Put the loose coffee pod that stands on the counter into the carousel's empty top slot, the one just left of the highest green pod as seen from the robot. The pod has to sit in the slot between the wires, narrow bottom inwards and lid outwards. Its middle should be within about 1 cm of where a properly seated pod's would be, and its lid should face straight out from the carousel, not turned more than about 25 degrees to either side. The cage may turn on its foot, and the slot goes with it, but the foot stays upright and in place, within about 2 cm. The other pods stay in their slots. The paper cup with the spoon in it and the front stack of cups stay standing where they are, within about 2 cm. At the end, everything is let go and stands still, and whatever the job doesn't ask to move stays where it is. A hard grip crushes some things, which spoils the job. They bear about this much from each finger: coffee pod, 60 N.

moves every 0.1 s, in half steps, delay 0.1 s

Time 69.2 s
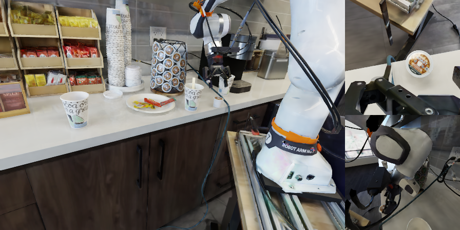C527 R560574470521585452407502464087e561452402

R497490504
R498496502
hold
hold
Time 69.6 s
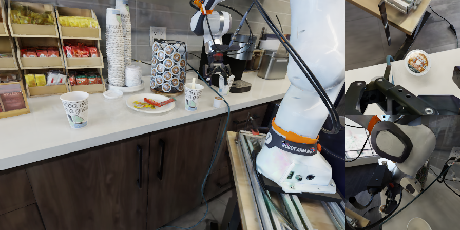C527 R560572471519585451406501465087e562452403

R498504498
R498504498
hold
hold
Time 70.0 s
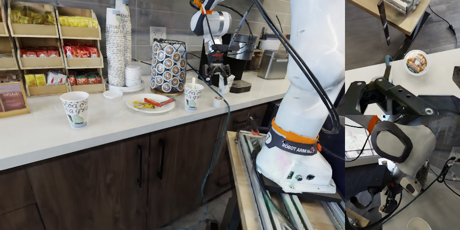C527 R560572471518585451406500465087e562452403

hold
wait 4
R504518493500498500488
R505534483500498500488
R509548477500500500491
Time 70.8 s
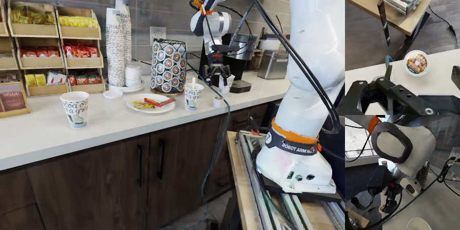C527 R560573470519585450406500465080e562452403

R509558475
R508556479
R505550483
R505542487
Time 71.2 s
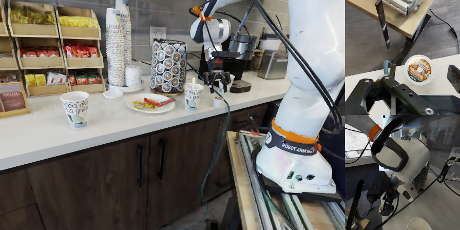C527 R561580467520584449406500465075e560453404

R502534490
R502528492
R501522494
R500516498
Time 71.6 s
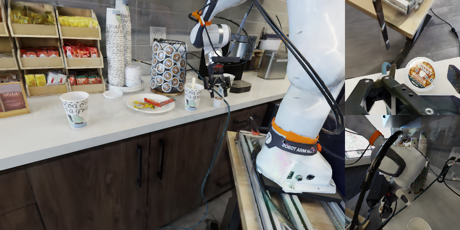C527 R562585465520584449406500465075e560454405

R500510500
R500508502505500503460
R498506502505500503460
R498506500504500503460
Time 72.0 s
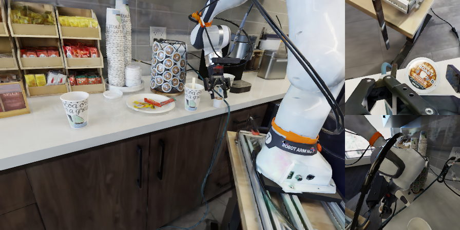C527 R562586465520584449406500465067e559454405

R498504498504500503460
R498500498502500502460
R498500498502500500460
R498500498502500500460
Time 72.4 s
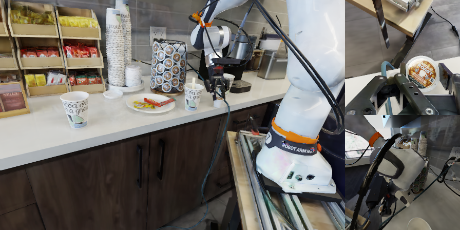C527 R562586465519585450406500465050e560454405

R498500498502500500460
hold
hold
hold
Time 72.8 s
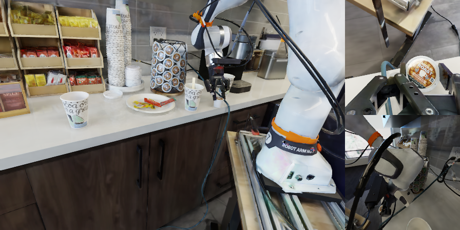C527 R562586465518585451406500465050e560453404

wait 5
R496470501504498503490
R491440504507498505490
R488410510523492517490
R491386513540486526490
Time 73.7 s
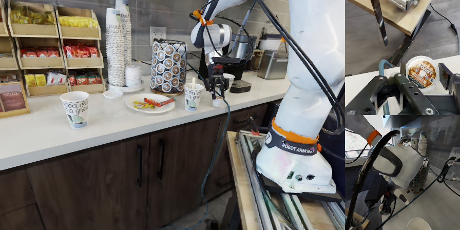C527 R560584465517587453407499464050e562451402

R496374509551482533490
R498368500555480540490
R491372494557480542490
R485378493556478544490
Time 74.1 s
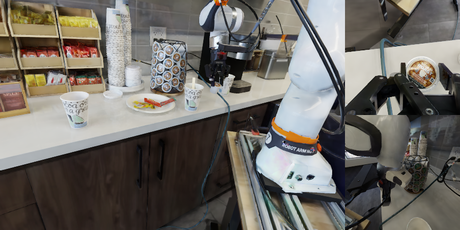C527 R557568471506597476410495456050e577442387

R474388499557478542490
R464396505557476542490
R452410515557476540490
R443420521558476538490
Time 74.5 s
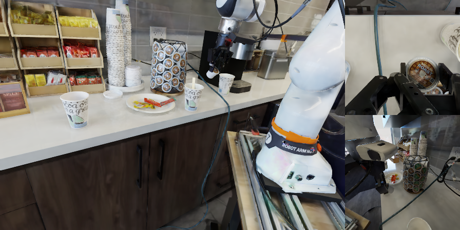C527 R550552473485599506416491446050e597438368

R433434527556476538490
R427442530556476538490
R422450535553478539490
R421454539553478539490
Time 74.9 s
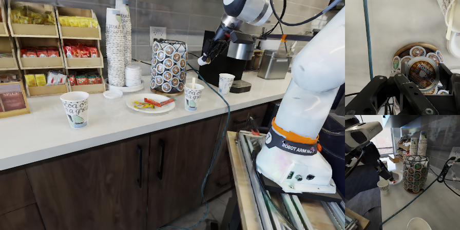C527 R538541478464588533425494435050e609440362

R425460538550478535490
R431462537549480532490
R456476528532486523490
R480486518516490513490
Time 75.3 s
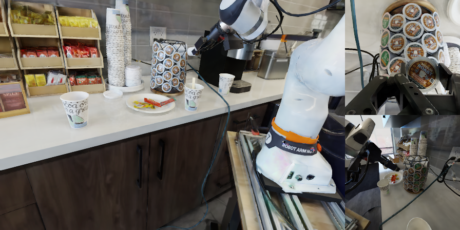C527 R526535483446568550432499427050e617442370

R499492514507494505490
R509492516
R511494516
R509498514
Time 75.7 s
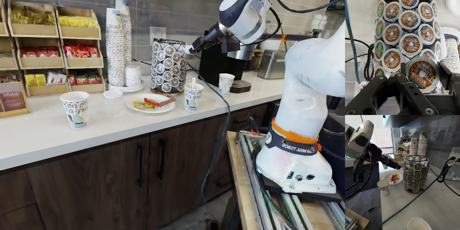C527 R523534483442563551433499425050e621445375

R507498514
R504496511
R500494510
R498496508
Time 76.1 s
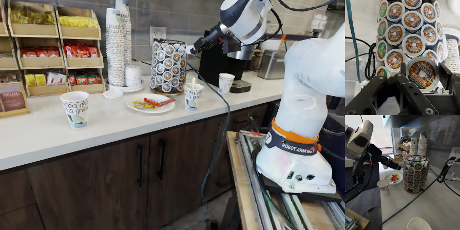C527 R525534484442563551434500425050e623445376

R499498506
hold
hold
R500504500
